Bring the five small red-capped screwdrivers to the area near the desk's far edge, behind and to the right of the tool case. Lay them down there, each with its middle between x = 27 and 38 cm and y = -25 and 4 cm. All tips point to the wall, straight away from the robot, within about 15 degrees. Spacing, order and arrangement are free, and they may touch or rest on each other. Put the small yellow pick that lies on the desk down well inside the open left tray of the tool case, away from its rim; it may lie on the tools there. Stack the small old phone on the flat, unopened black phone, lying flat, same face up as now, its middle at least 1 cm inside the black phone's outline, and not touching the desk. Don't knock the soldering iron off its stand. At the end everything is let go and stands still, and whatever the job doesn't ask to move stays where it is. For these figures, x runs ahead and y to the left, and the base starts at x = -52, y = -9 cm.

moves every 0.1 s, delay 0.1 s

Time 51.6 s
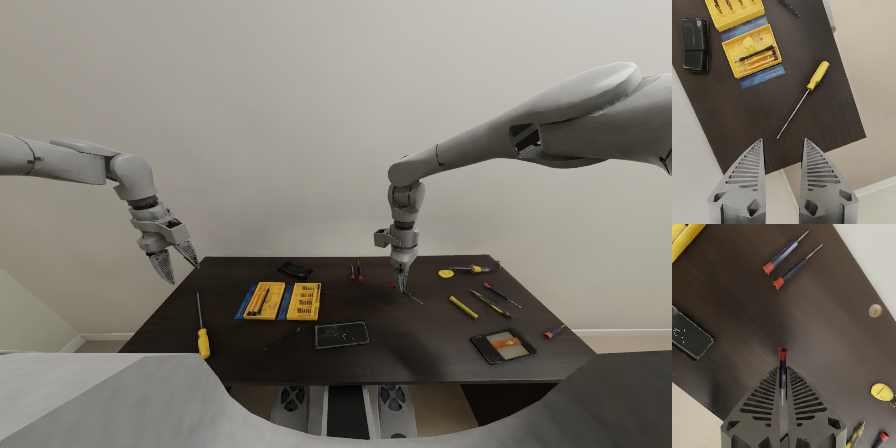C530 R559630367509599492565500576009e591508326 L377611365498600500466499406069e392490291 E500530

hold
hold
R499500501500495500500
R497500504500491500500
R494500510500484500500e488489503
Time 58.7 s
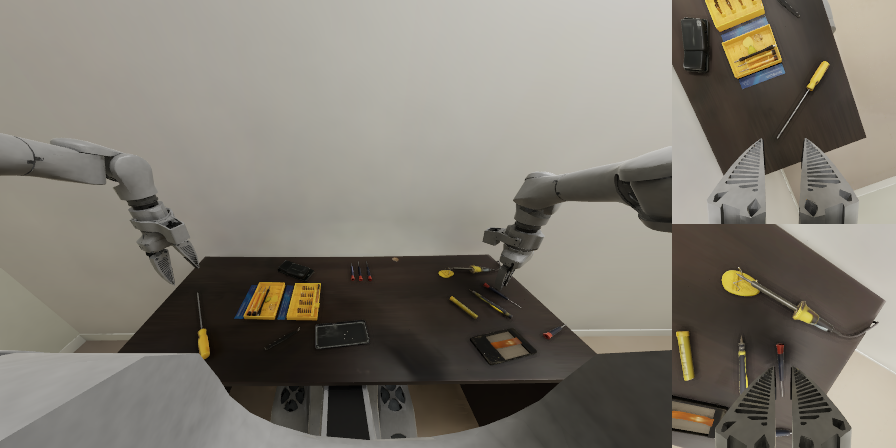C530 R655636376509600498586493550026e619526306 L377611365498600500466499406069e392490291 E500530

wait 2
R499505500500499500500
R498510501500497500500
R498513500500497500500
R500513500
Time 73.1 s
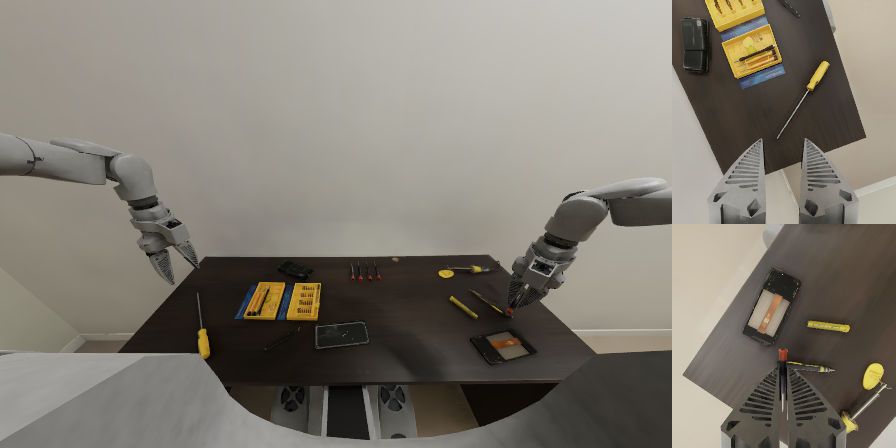C530 R638630356504600501434501575009e634519277 L377611365498600500466499406069e392490291 E500530

R435502534502482499500
R435503532501482499500
R434503532501482500500
R434504531501482500500
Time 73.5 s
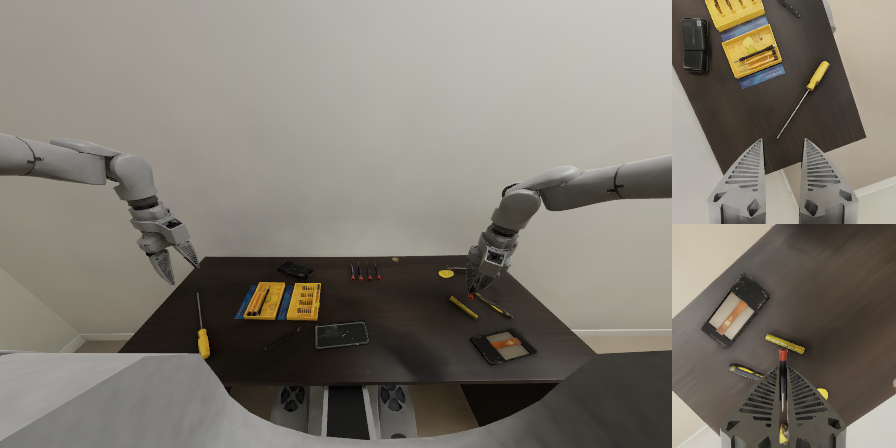C530 R613629370505600505417501556009e628512291 L377611365498600500466499406069e392490291 E500530

R434505530501482500500
R433505530501482500500
R434505530501482500500
R434505530501481501500e465509539
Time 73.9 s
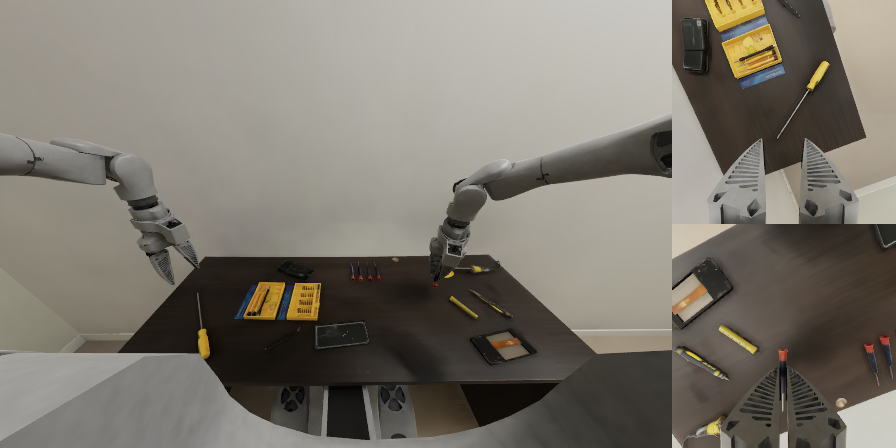C530 R590629382505599509407501536009e619510305 L377611365498600500466499406069e392490291 E500530

R435505530501481500500e461513537
R438508526500483500500
R437507526500483501500
R449515521500486501500
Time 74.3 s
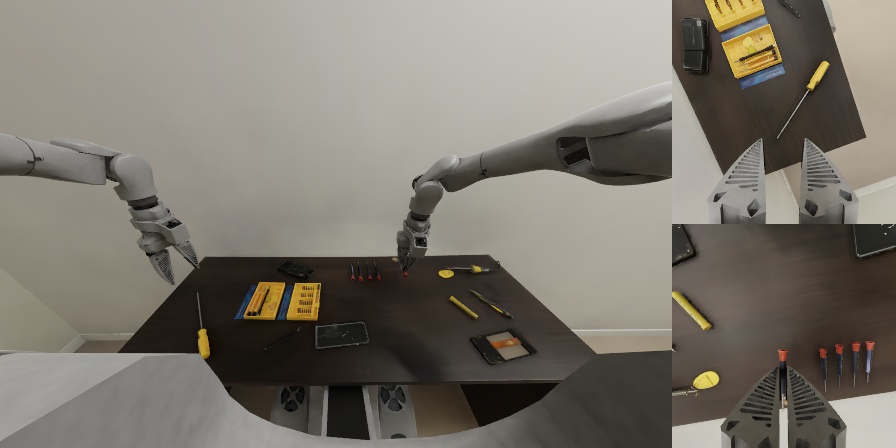C530 R563629397502599513400501509009e602515320 L377611365498600500466499406069e392490291 E500530

R460525515500489500500
R475529506500493500500
R485528500499497501500
R492521499
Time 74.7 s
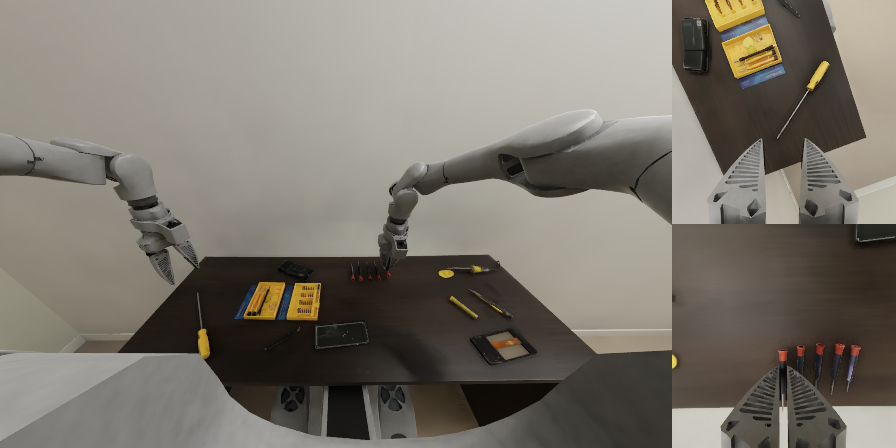C530 R553639401502599513400502499009e591521326 L377611365498600500466499406069e392490291 E500530

R494515498
R495509498500499502519
R495505499500500502519
R495503498499500502512
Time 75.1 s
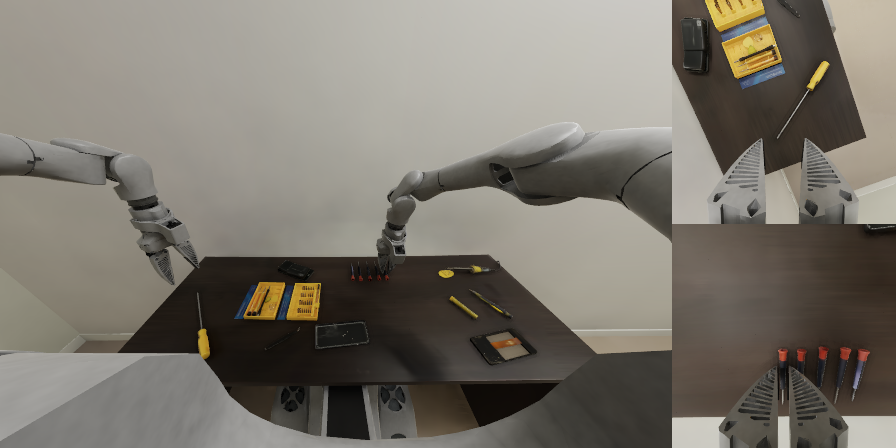C530 R553642401502599513400502499024e590524327 L377611365498600500466499406069e392490291 E500530

R495502498
R494502498
R494502498
R496501498
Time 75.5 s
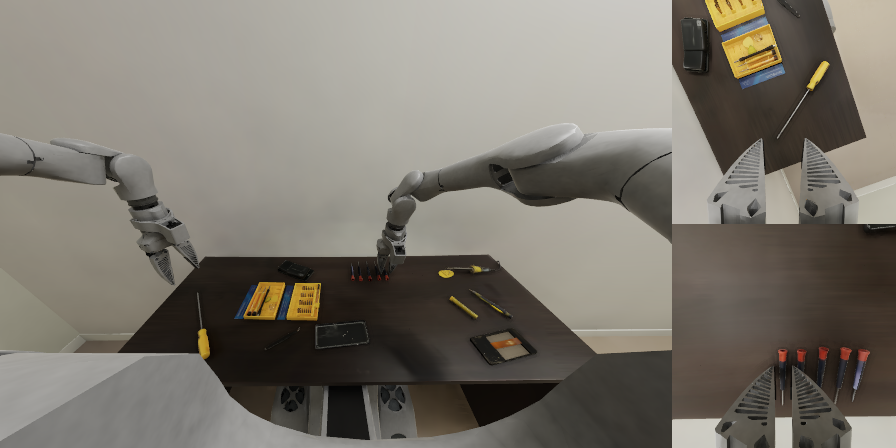C530 R553642401501599513400501499026e590524327 L377611365498600500466499406069e392490291 E500530

R497501499
R498501499
hold
hold
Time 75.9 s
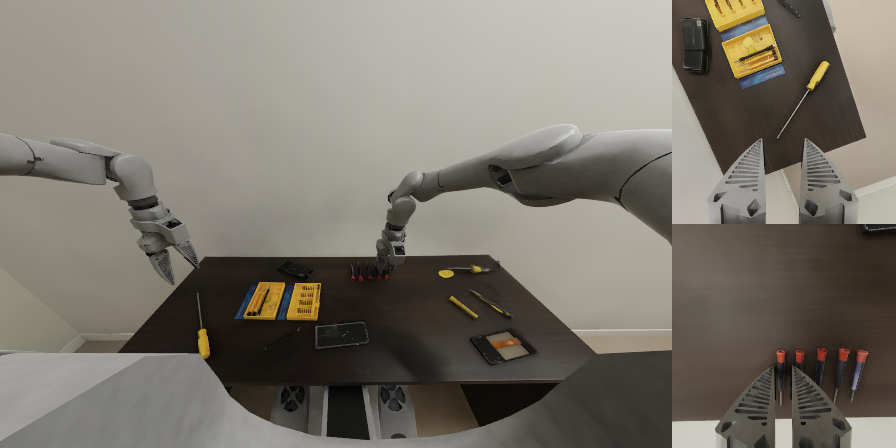C530 R552643401501599513400501499026e590523326 L377611365498600500466499406069e392490291 E500530

hold
R500491500
R500482500
R502464499
R505452496
R505448491
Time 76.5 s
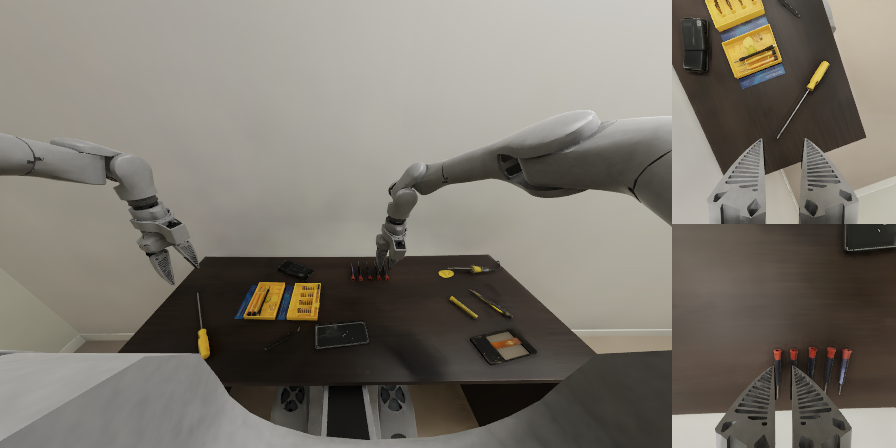C530 R550631398499599512400499499026e593517325 L377611365498600500466499406069e392490291 E500530

R505450486
R506462490
R507474494
R507488498
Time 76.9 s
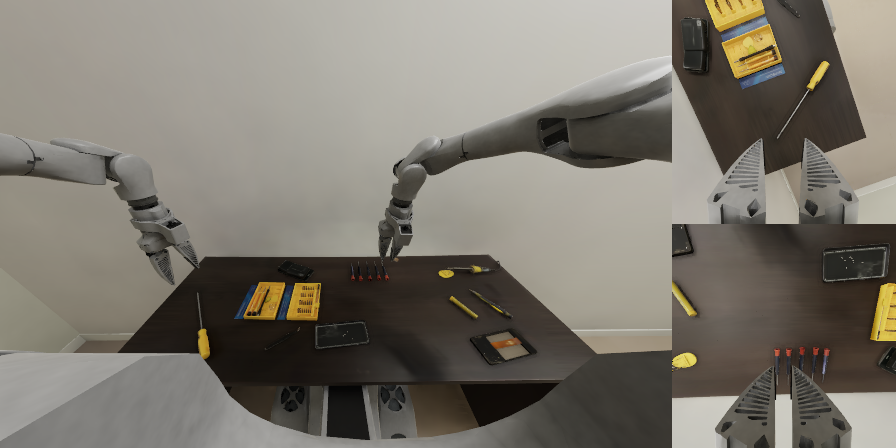C530 R550616393499599512400499498026e598507322 L377611365498600500466499406069e392490291 E500530

R507495501e504501498
R508499501e503503499
R507502500
R507501501
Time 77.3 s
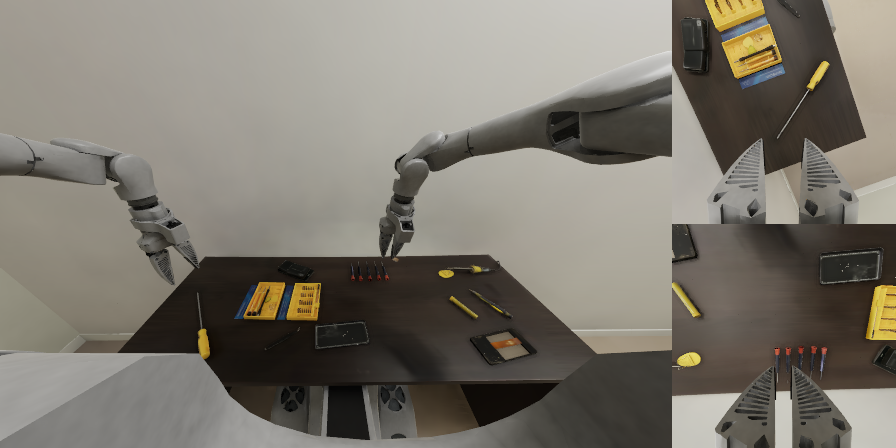C530 R550615393498599512400498499026e600507321 L377611365498600499466499406069e392490291 E500530

R507501501
R506501501
R504501501
R503501500
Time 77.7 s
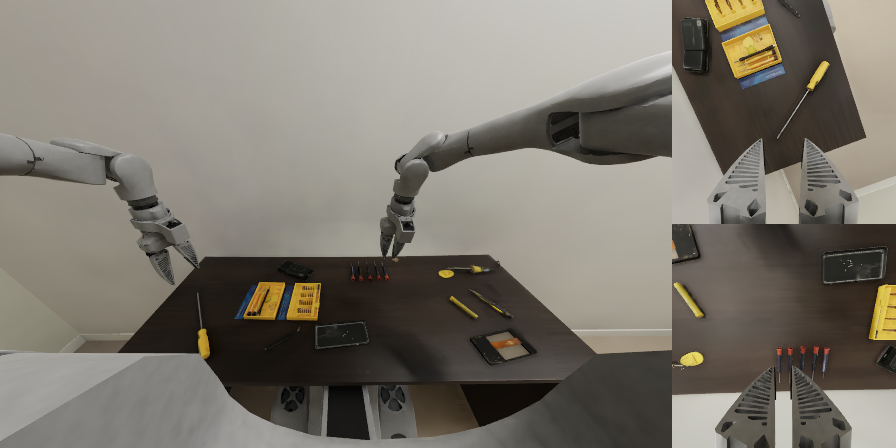C530 R551615393500599513400500499026e600507321 L377611365498600499466499406069e392490291 E500530

R502500500
hold
hold
hold
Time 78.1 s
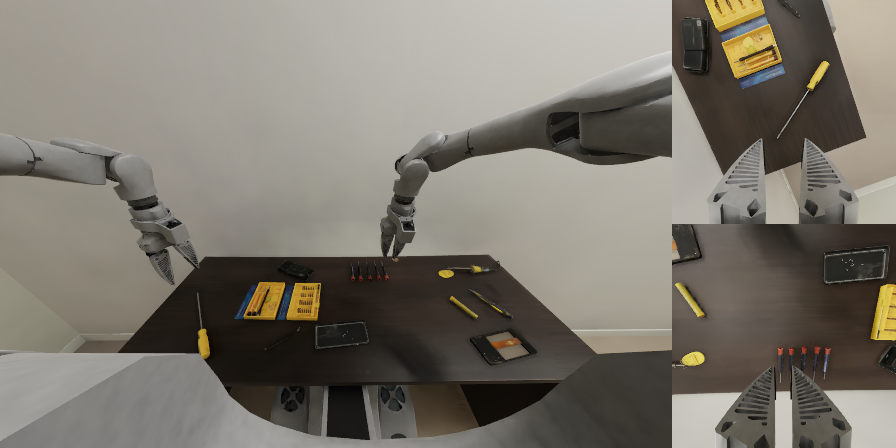C530 R551615393500599513400500499026e600507321 L377611365498600499466499406069e392490291 E500530

hold
hold
hold
hold
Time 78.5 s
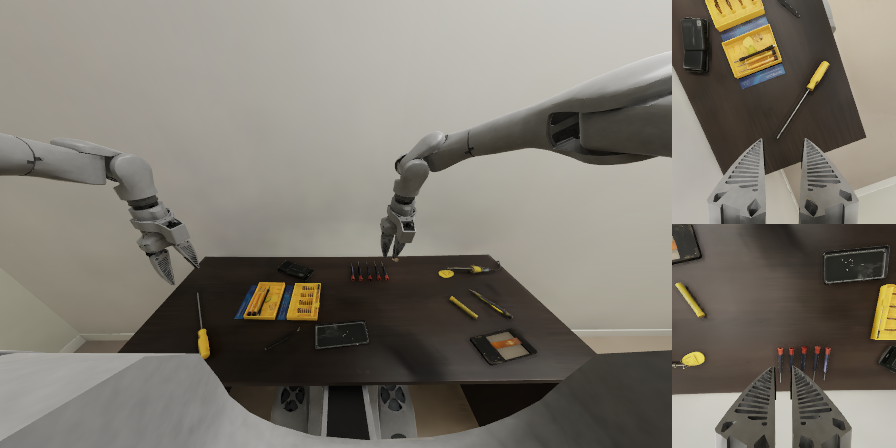C530 R552615393500599513400500499026e600507321 L377611365498600499466499406069e392490291 E500530

hold
hold
hold
hold
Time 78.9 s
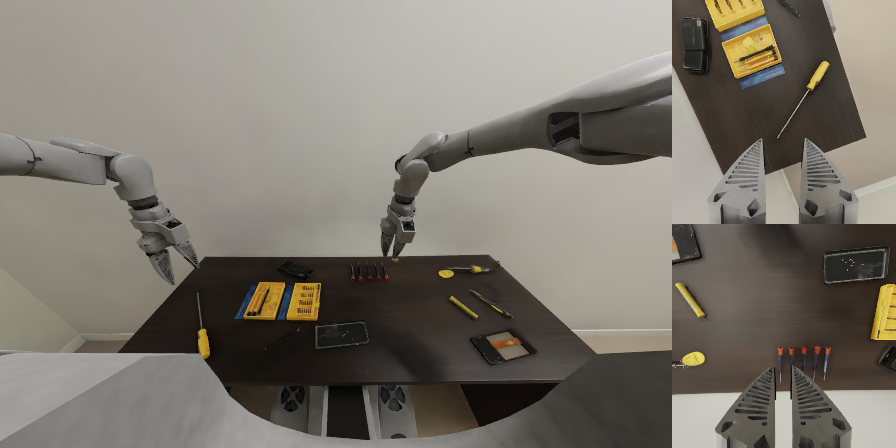C530 R552615393500599513400500499026e600507321 L377611365498600499466499406069e392490291 E500530

hold
hold
hold
hold
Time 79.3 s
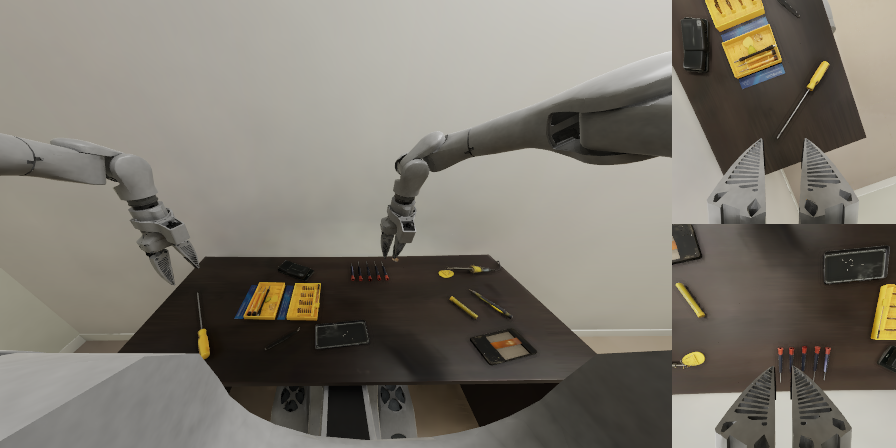C530 R552615393500599513400500499026e600507321 L377611365498600499466499406069e392490291 E500530

done
